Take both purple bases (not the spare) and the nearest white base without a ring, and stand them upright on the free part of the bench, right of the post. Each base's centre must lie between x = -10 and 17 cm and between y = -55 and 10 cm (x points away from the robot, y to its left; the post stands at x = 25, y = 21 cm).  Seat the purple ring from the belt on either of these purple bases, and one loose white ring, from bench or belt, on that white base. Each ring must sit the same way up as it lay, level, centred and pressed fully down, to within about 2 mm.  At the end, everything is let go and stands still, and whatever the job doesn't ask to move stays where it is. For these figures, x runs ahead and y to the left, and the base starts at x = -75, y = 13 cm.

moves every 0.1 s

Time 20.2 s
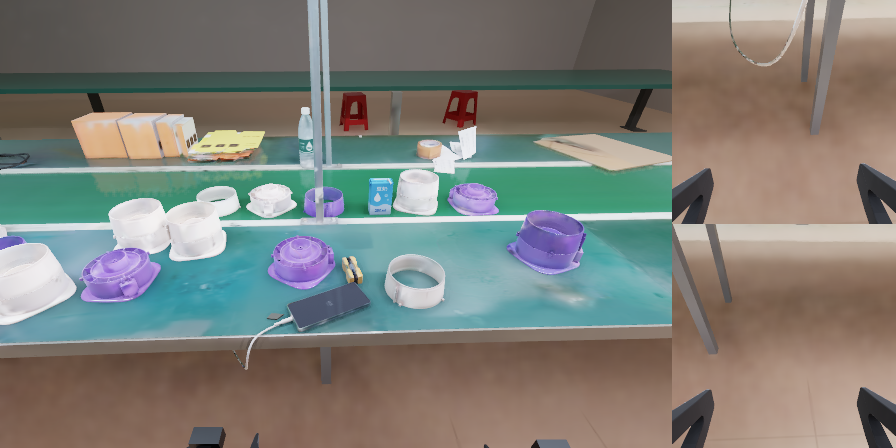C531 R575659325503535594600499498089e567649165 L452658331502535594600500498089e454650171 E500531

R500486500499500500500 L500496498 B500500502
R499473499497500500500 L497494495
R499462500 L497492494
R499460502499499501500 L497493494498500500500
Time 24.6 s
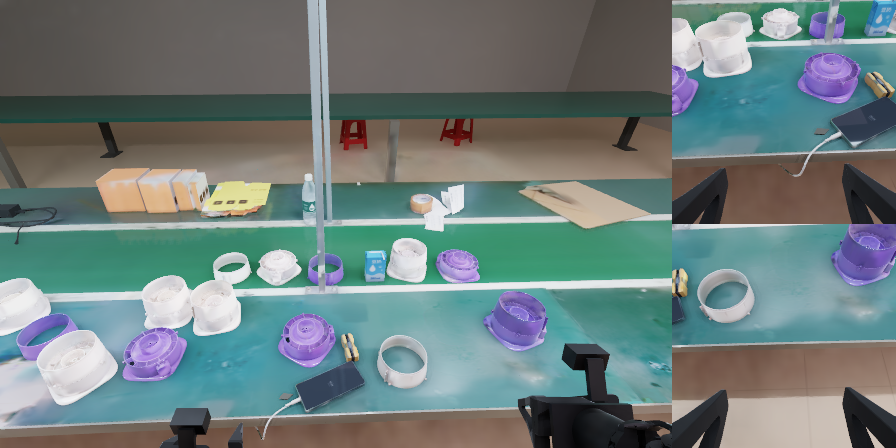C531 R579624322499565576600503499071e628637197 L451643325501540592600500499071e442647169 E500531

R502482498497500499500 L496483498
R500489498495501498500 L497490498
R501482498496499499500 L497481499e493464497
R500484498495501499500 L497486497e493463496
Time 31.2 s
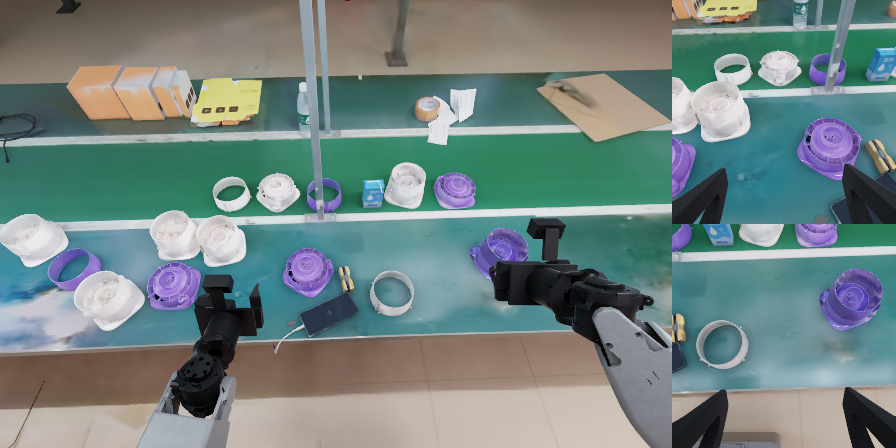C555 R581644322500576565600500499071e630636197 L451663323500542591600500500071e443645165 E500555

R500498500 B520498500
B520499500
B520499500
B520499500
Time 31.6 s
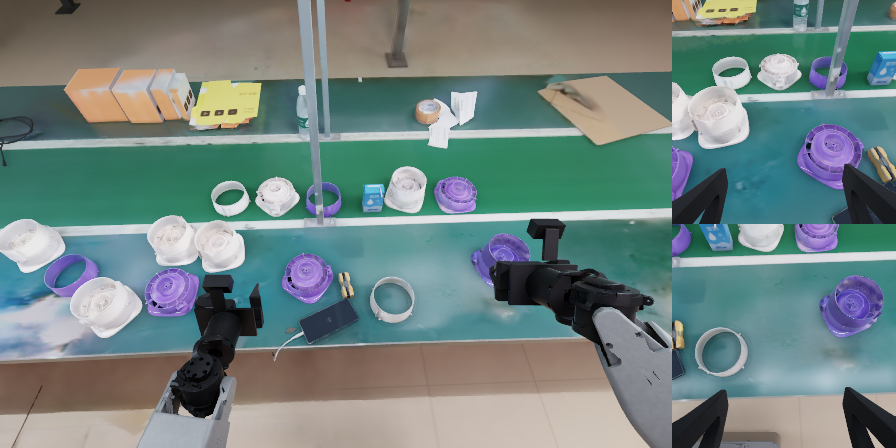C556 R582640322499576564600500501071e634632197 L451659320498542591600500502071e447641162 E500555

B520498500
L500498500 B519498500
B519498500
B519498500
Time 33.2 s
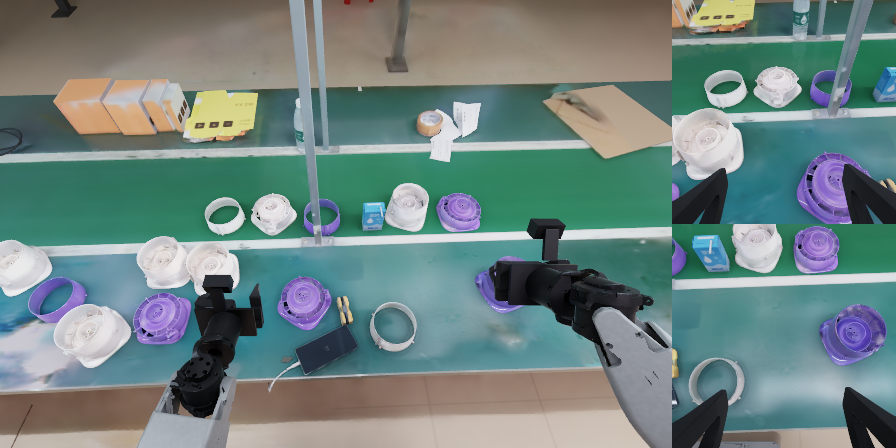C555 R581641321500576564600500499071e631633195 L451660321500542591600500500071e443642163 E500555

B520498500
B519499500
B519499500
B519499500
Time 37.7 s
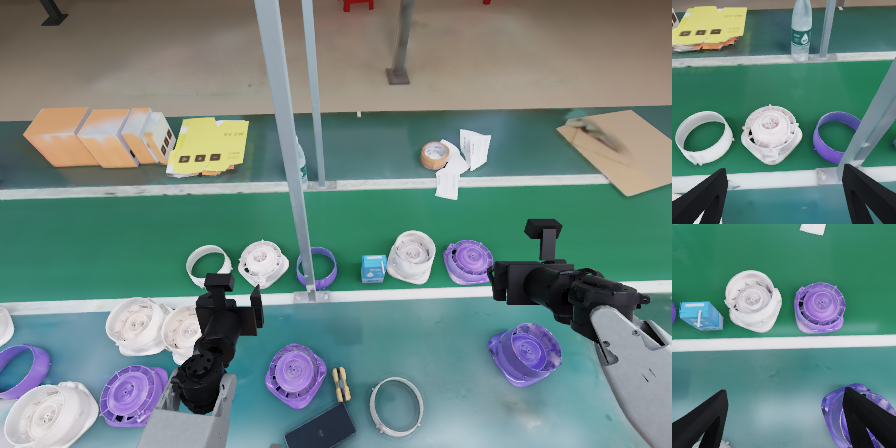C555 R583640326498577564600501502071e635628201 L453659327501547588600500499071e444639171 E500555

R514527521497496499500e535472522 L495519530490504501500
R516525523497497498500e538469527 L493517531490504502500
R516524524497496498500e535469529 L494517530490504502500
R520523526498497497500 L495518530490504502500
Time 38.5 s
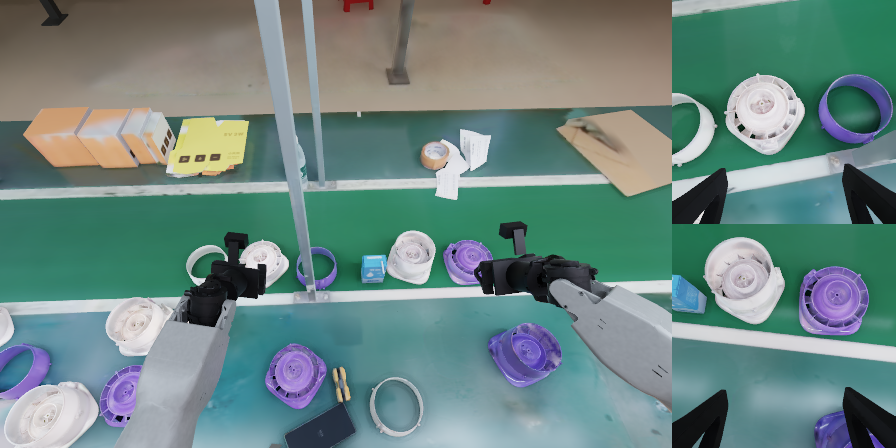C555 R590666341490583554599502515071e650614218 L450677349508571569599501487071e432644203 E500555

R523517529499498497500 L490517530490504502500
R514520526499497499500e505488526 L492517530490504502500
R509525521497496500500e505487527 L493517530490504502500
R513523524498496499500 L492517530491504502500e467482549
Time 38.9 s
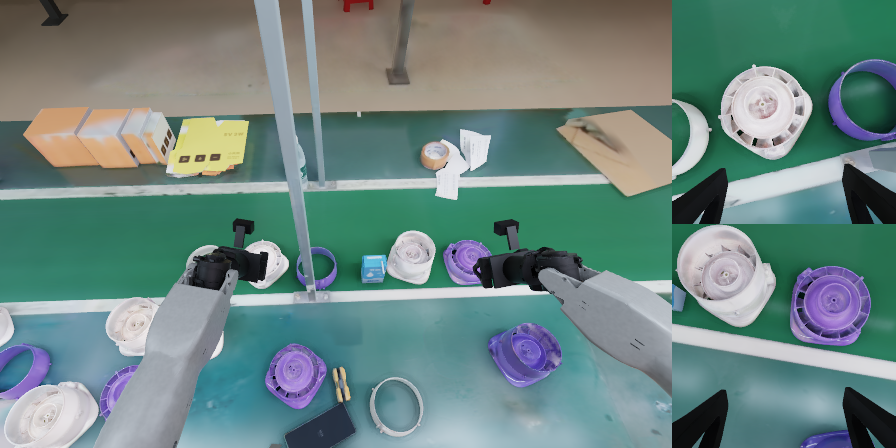C555 R594677348488586550598502521071e652611227 L449687359511581557598500480071e426642220 E500555

R520519530499498498500 L488517530490504502500
R516518529499497499500 L482516531490503504500
R509522525498496500500e495495527 L482518531490503504500e470470555
R508525522497496500500e495495528 L484521530490504503500e481473555
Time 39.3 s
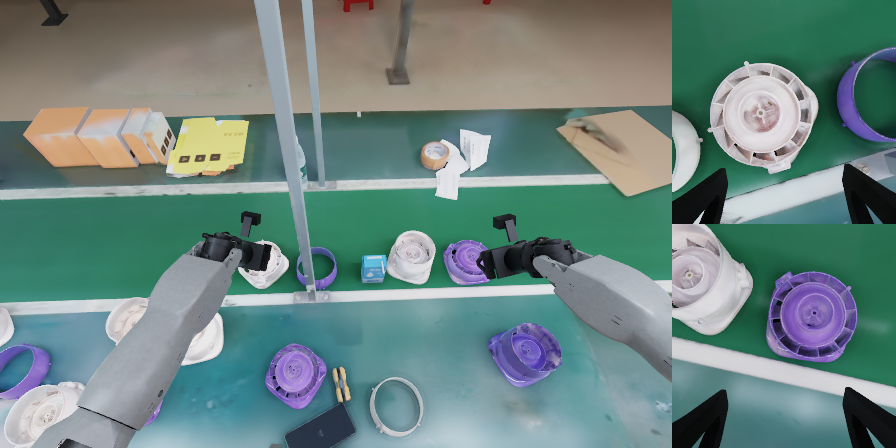C555 R600688357487588546597500526071e650611237 L447696367512588546597500475071e415635238 E500555

R512523525498497500500 L486527525493502503500e491480543
R515518531500498499500 L488531520497500502500e499487532
R511516528500497499500 L492516512
R506516520499497500500 L496504503
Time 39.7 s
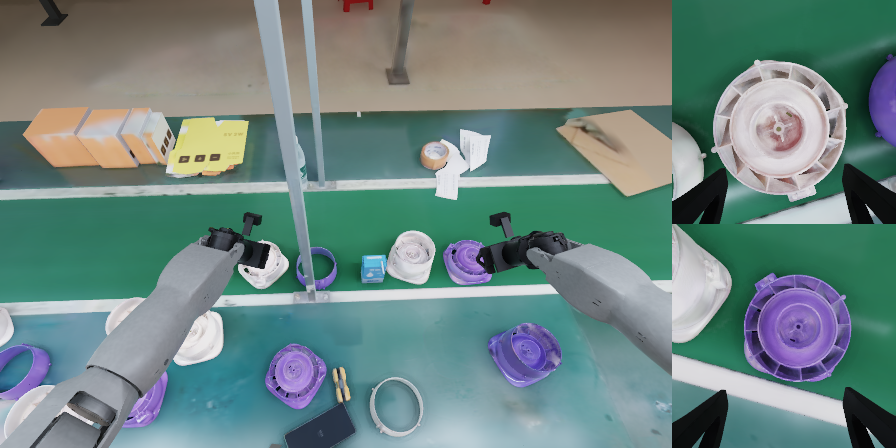C555 R606697367486589544595500530071e646611246 L444706373510591541597501474071e413630248 E500555

R503513515499498500500 L501497501
R502505510e497494514 L501497500e491491504
R502504509499499500500e499492514 L501497500e489490505
R502502511 L496495502
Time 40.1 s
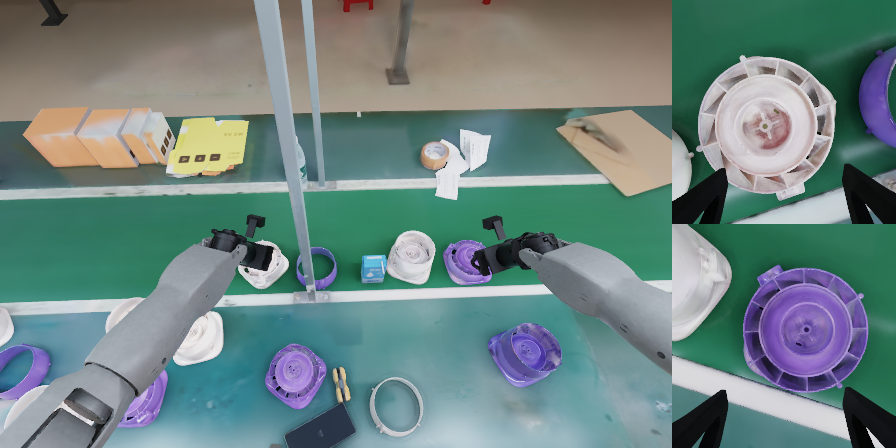C555 R605703368485590540594501533071e644611251 L446707372511591540596500473071e412629249 E500555

R508500514501499499500 L495495504
R503502509
R501503506 L502500498e489489505
R498504505499499501500 L501500498e488488506
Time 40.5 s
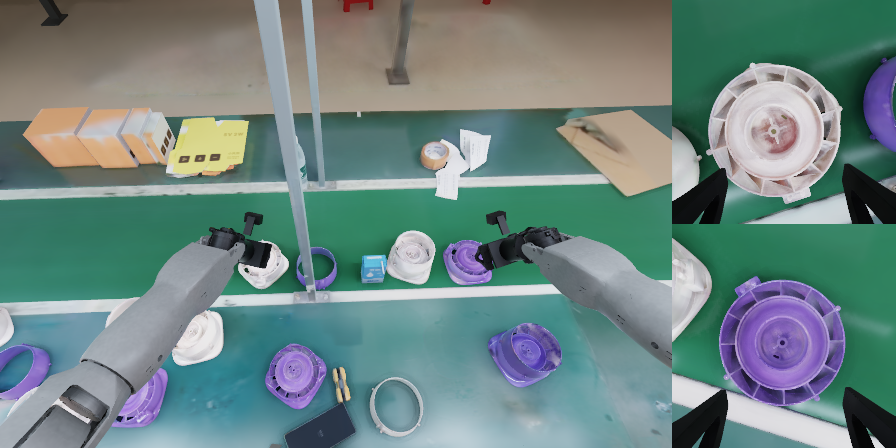C555 R609704372485590541594500533071e642611254 L446706372511591541596500474071e410628250 E500555

R498505504 L497497500
R501503507 L497495504
R500500505e500493508
R499498503e502492506 L502500498e492490505
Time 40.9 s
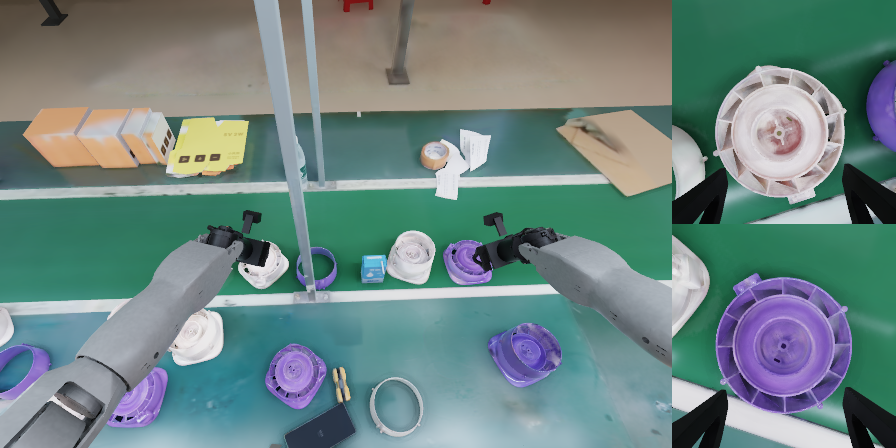C555 R608707372484591539594501534071e641611256 L444705373511590541597500474071e409626251 E500555

R500495503 L501500498e492491504
R502493505 L498498500
R502495503 L498496502
R501496502 L502499499
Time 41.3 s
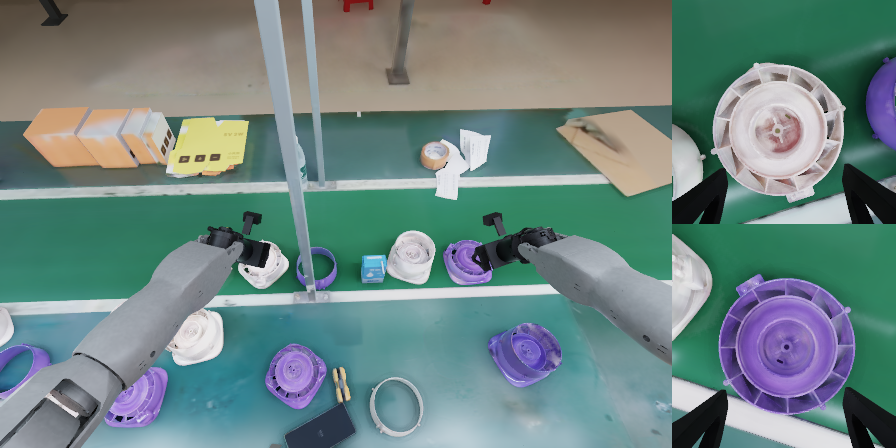C555 R608707373484591539594501534071e641610257 L444705373511590541597500474071e407625251 E500555

R500498501 L502500498
R500498500
R500498501
R500498500
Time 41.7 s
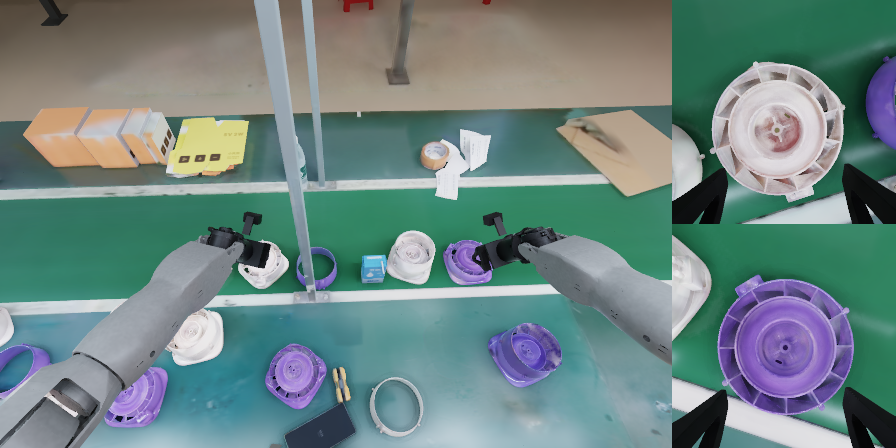C555 R608707373484590540594501534071e641610257 L444706373511591541597500474071e407625252 E500555

R500498500
R499498500
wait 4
R497506508 L500508507
R494513516 L501517514
R491516520 L499520516
R485517518 L506518515
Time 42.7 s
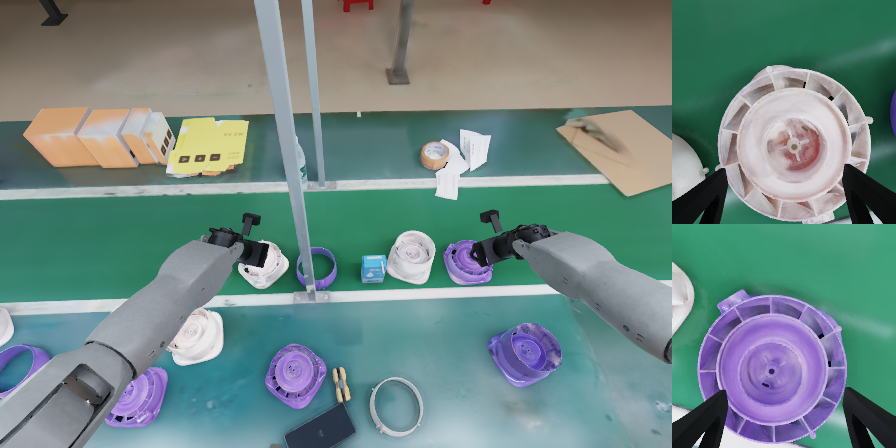C555 R608711379485590540594500534071e635612262 L442712377510591541597501475071e411625256 E500555

R488518512 L508518510e513497517
R494519507 L508517508e511497515
R497515502 L503512505
R501512500 L502508504
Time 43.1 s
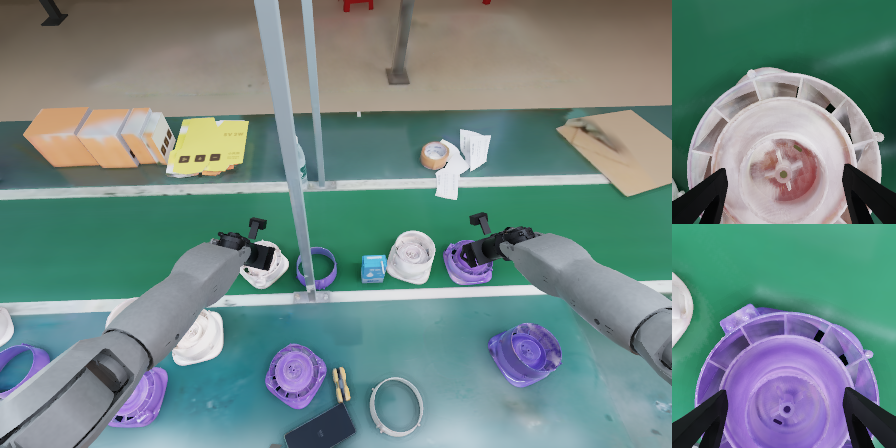C555 R605718381485590540594501534071e629615266 L444720379510591541597501474071e414625261 E500555

R500505500499499500470 L503504501500501499469
R500501500500499500469 L503499502500501499469
R499498501500500500482 L502498501500500500482
R499498501500500500492 L502498501500500500491
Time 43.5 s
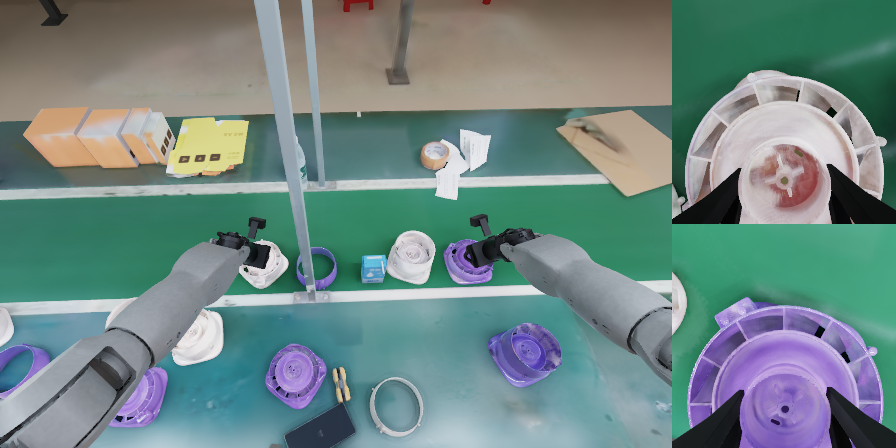C555 R606720381484590540594501535049e628615267 L444720380511590541597500474050e415625261 E500555

R499499500500500500492 L503498500500500500491
R498498500500500500492 L504498500500501500491
R499485500 L503485500
R500471500 L502471500
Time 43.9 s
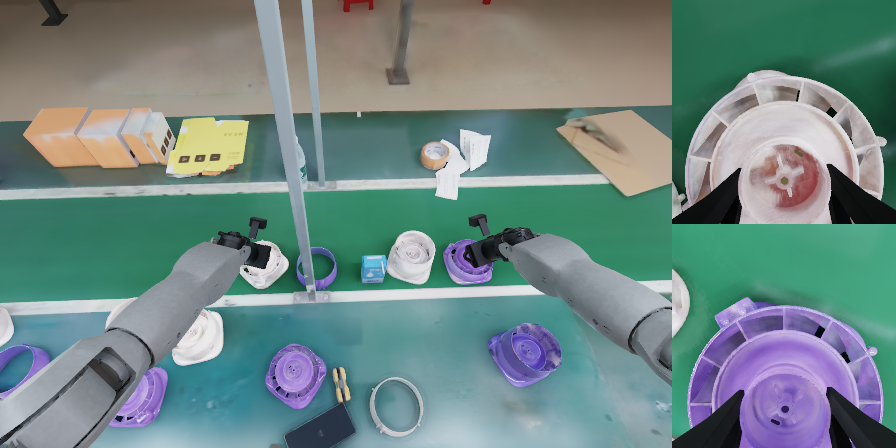C555 R604718381485591539594501535049e629615266 L445719379511591540596500473050e414624261 E500555

R500462500 L502463500
R507461501 L495461502
R508477499 L491475501
R504492499 L494491499e491492499
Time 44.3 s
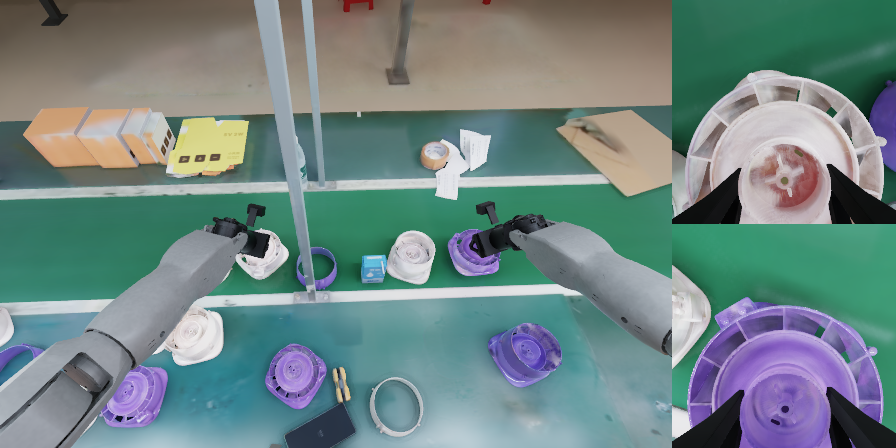C555 R606706382485590540594500535049e636611263 L445706380511590542596500473050e409622259 E500555

L498499498
R498500499 L498499499
L498497501
L498496502
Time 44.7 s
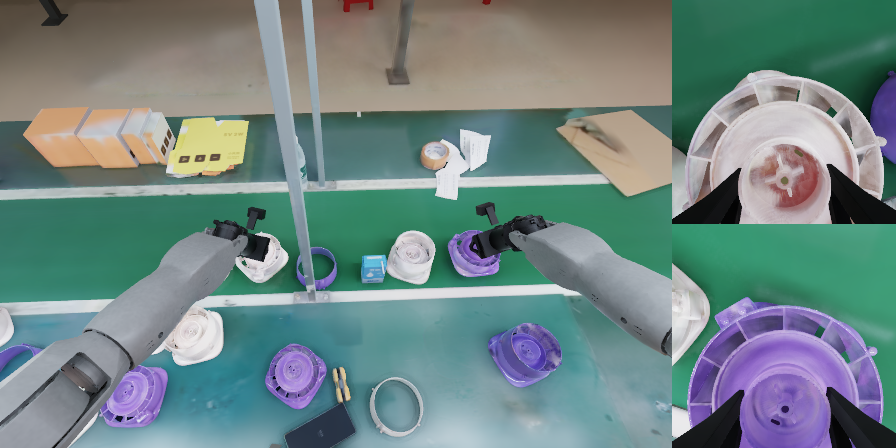C555 R606706381485590540594500535049e636611263 L445708379511591540596500473050e408622259 E500555

L499497501
L500498500
L500498500
R500498500
R500498500
R500498500
R501498500
R510493492 L499483500
R520487483 L499468500
R528485478 L499460500
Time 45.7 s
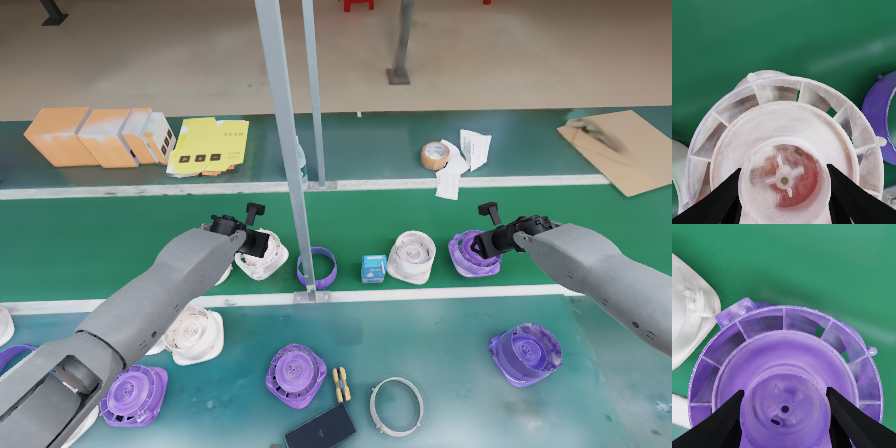C555 R607703378483590540593502536049e640609260 L446700379512591540596500473050e405620258 E500555

R536487476 L498462493
R534487475 L500468482500502500490e472482489
R527486477 L502475476499503500490e470479489
R525486478 L497483471499504501490
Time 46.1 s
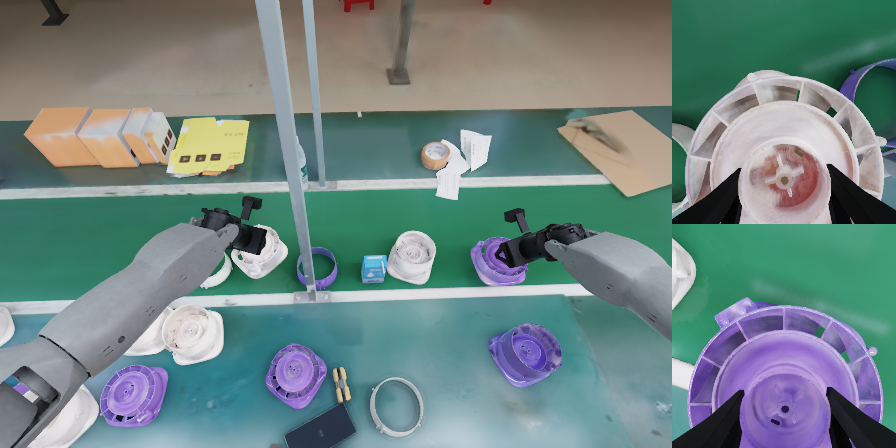C555 R619698369485590540594500535049e650603252 L447689372513591540596499471050e396615254 E500555

R526486478 L496487469501504502490
R526486478 L499493464500505501490
R528486477 L501500460499505500490e473478482
R528486477 L502501459499505500490e472475484
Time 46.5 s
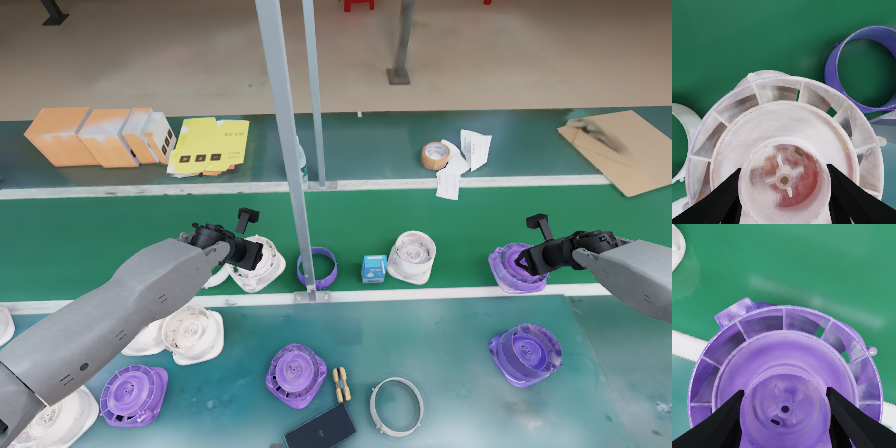C555 R629694361485590540594500535049e658597244 L448687358516591539594499465050e388610246 E500555

R526486477 L499496463500506501490
R527487477 L499492470501505501490
R528489476 L502495467501504501490
R528490477 L506499463500504501490
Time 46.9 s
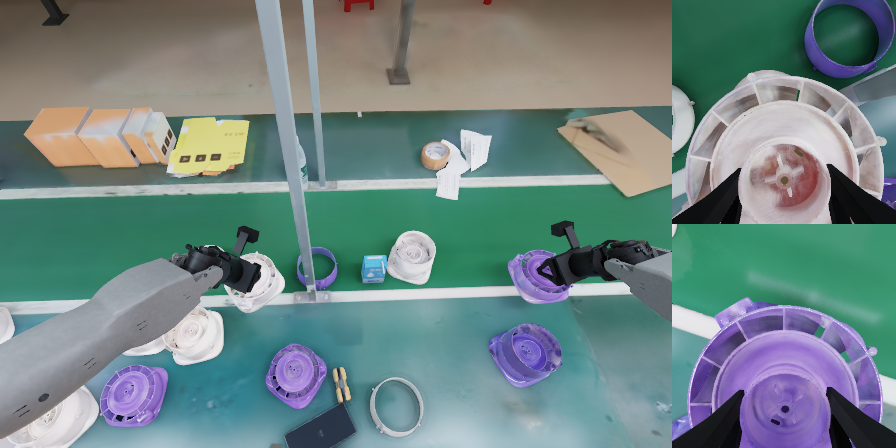C555 R639689353485590540594500535049e664589237 L449686346518590539591500459050e380603240 E500555

R528491477 L512501461499505500490e486483488
R528492476 L515500463499506500490e488483492
R527494476 L515495469500505500490
R528498475 L519494476501504500490
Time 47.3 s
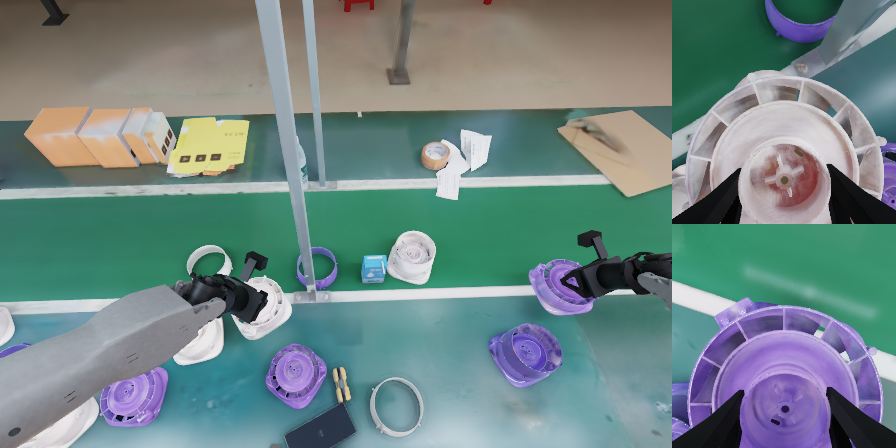C555 R649687344485590540594500535049e669581231 L455687331520591537588499453050e376599236 E500555

R528502475 L523498475501505500490
R526504476 L526501473500505500490
R523513479 L530502475500505500490
R521521480 L534503477499506500490e506506505
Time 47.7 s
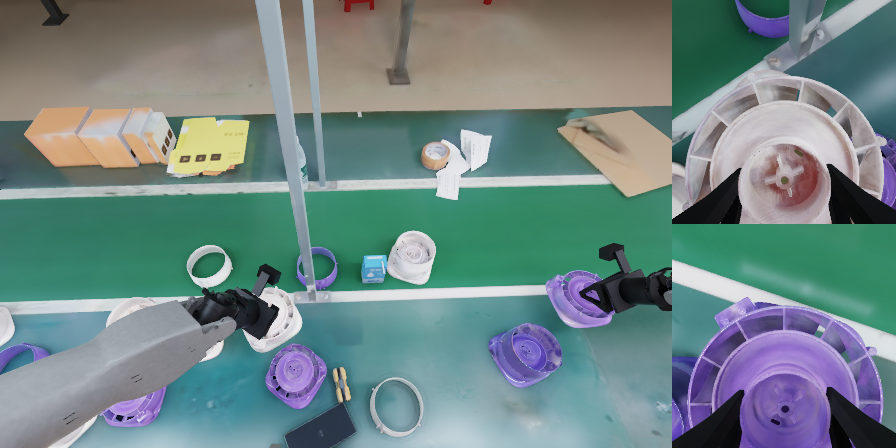C555 R658690337485590541594500535049e671577227 L463687322521591536585501448050e376601234 E500555

R520524482 L537502481499506499490e508507508
R511529486 L538498488501505499490
R507533491 L538496493502504499490
R504534493 L539498491501504499490
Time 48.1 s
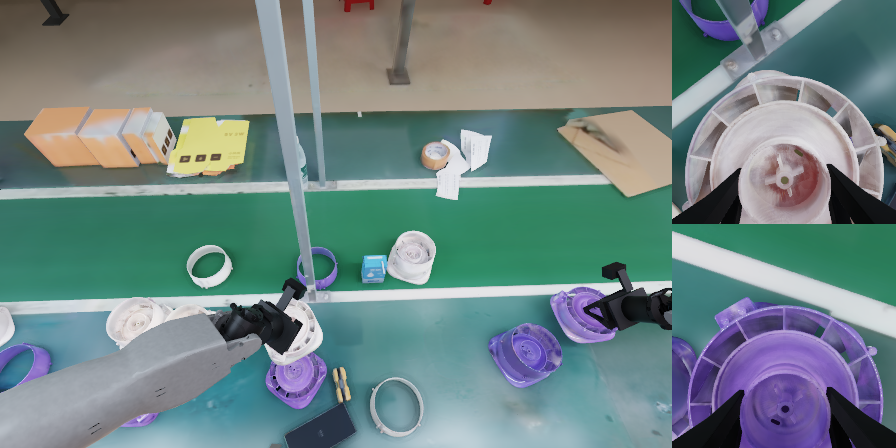C555 R664702332485590540594500534049e669582227 L476689317524590535582501443050e380605236 E500555

R500533495 L541500488499505499490
R500532496 L541501487499507500490e516512515
R500531497 L540501488500507500490e515510518
R498523499 L539497493501506499490
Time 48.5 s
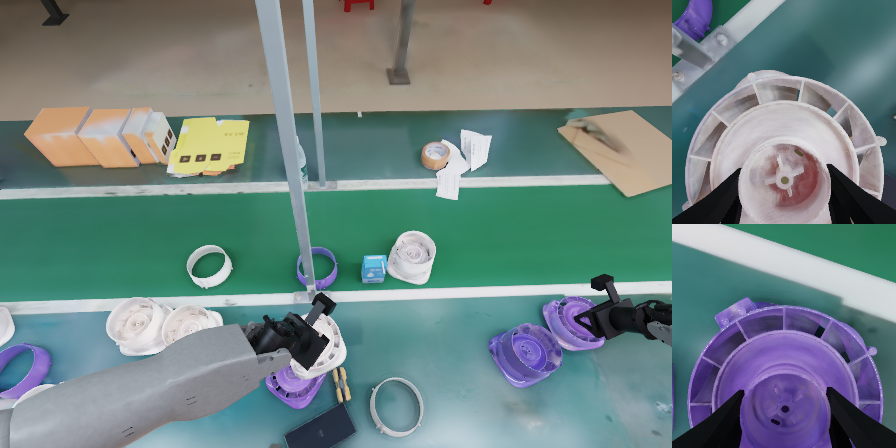C555 R665714330485590540594500534049e665591229 L491692310526591531577499436050e386611241 E500555

R498514499 L539495495501505499490
R498508500 L539498492501505500490
R501503500 L540500489501506500490e520511518
R502500499e498503497 L541501487500506499490e520508520
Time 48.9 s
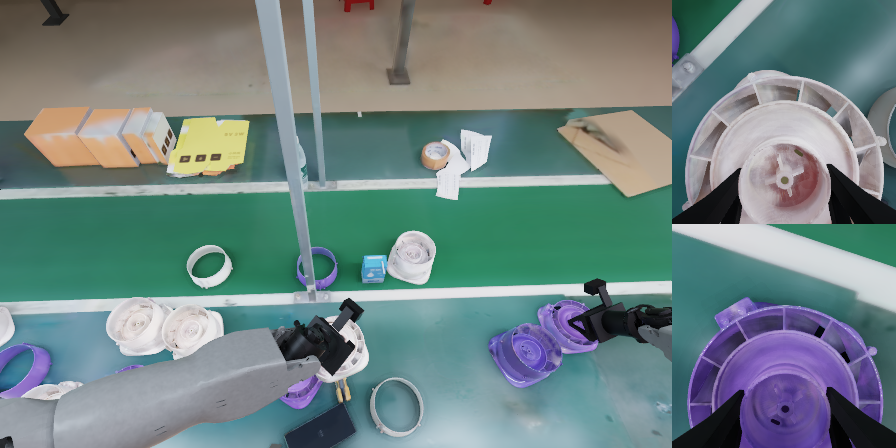C555 R664718330485591540594501534049e663594230 L503692308528591532573501432050e393616245 E500555

Re499502497 L539498492500505499490
R500500497 L538495498502505499490
R499503494 L539498493501506500490
R499501497 L539499490500505500490e523506522
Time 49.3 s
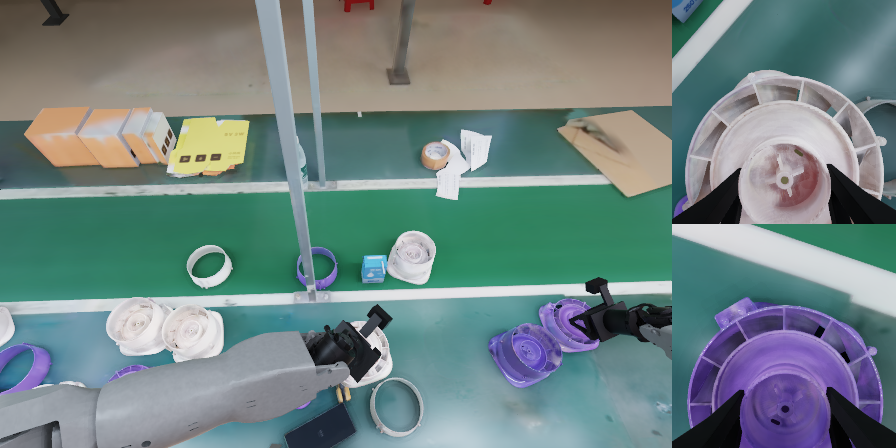C555 R664718330485590540594500535049e663594229 L518693303530591529568501427050e402621251 E500555

L540501486500505499490e524505524
R501497501 L541498491500506499490
R500498500 L539494499502505499490
L540497494501505499490
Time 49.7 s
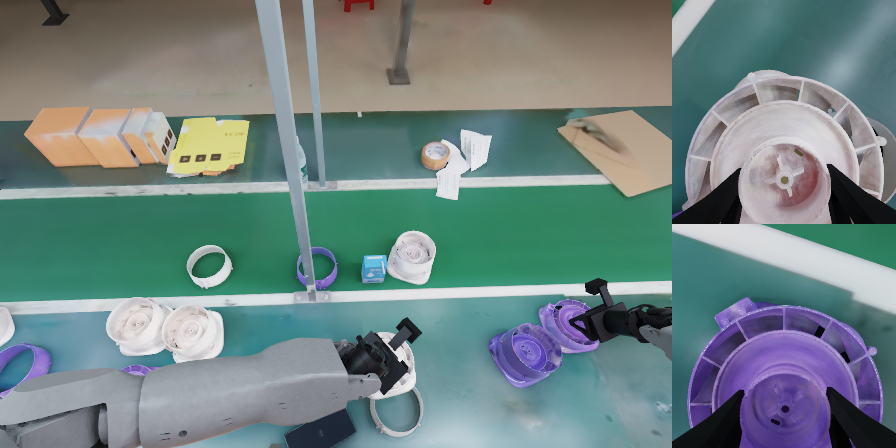C555 R664718330485590540594500535049e663595229 L532694299533591526563500423050e411624258 E500555

L540500489501505500490e529504521
L539501486500506500490e529502523
L541497489500506499490
L540495497502505499490
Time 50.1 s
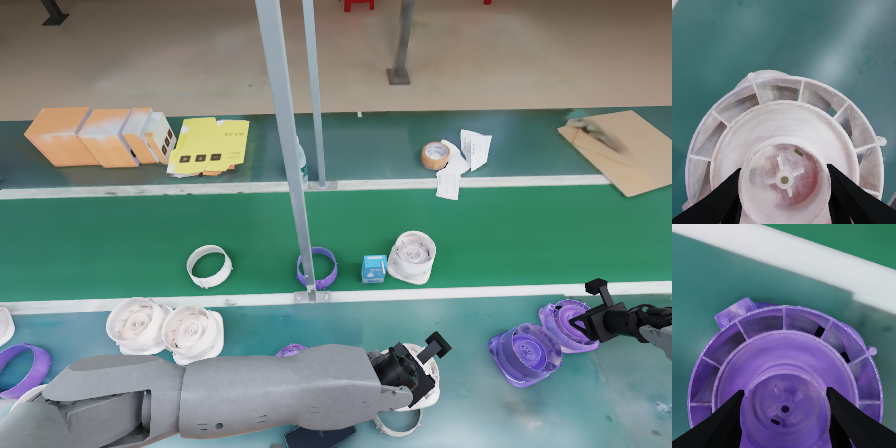C555 R664718330485590540594500535049e663595229 L546697293534591524558499418050e422627264 E500555

L539497492501505499490
L540498488500506499490
L540500486500506500490e534503514
L539500486500506500490e534501514
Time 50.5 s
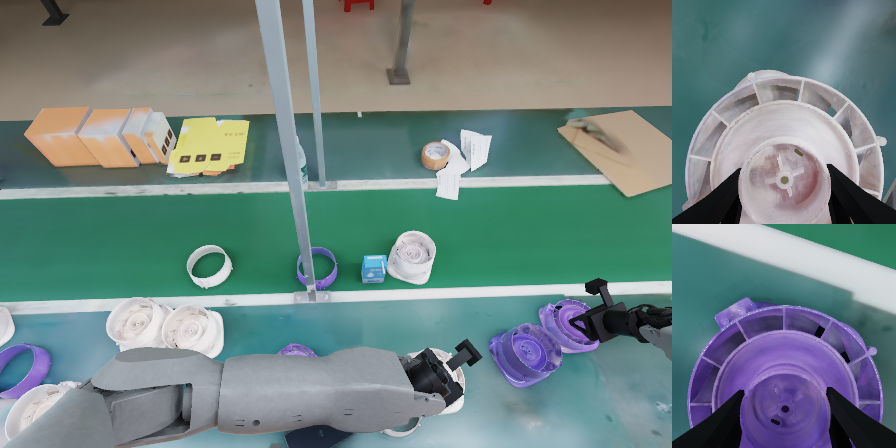C555 R664718330485590540594500535049e663595229 L558698290536591522553500415050e432630267 E500555

L540498490501506499490
R501498501 L541500491501506499490
L540501490501507500490
L536509490501505500490
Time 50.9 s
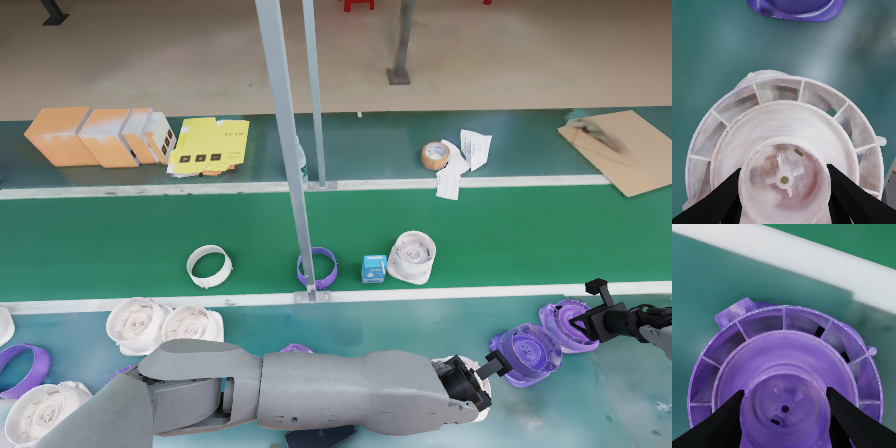C555 R664718330485590540594500535049e663595229 L573700286538591519546500411050e446631270 E500555

L532517490500504500490
L527518490
L517520493
L509520496
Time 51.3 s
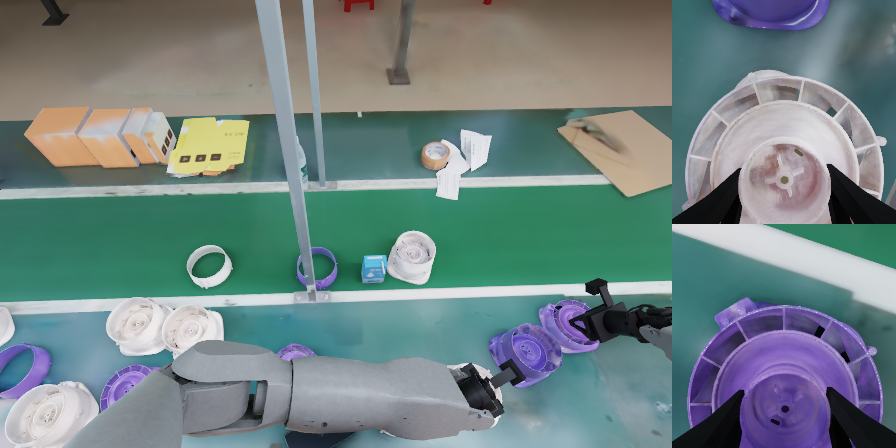C555 R664718330485590540594500535049e663595229 L581709284538591518544500410050e455633270 E500555

L505518497
L504514498501501500490e506506489
L505510498e505506487
L504510493
